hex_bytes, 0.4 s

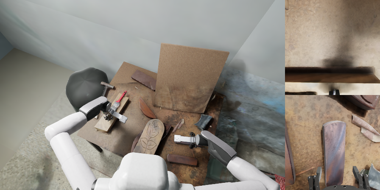R 365 1182 302, 3 97 24, 13 -25 96, 70. L -209 1201 475, 4 100 7, -47 8 -88, 7. Camera 1260, 2 87 49, 100 -2 0

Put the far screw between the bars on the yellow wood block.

8008008008008008000017F97F57E67FE7FF7FDB15
